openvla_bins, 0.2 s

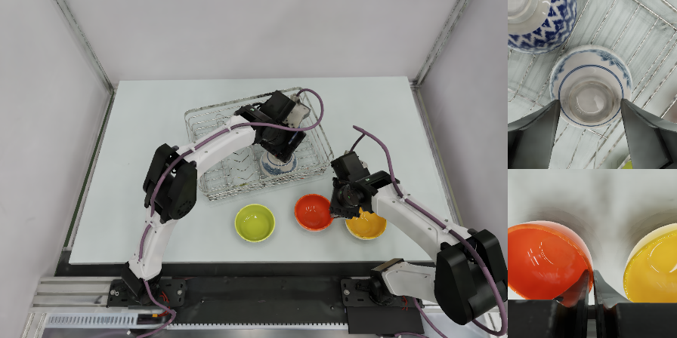R 224 122 945, -5 19 98, 97 24 1, 5. L 77 -55 1010, 40 10 91, 72 58 -38, 65. Camera 945, -3 -51 -86

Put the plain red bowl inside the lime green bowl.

121 121 109 127 131 132 0 111 127 110 127 127 128 193
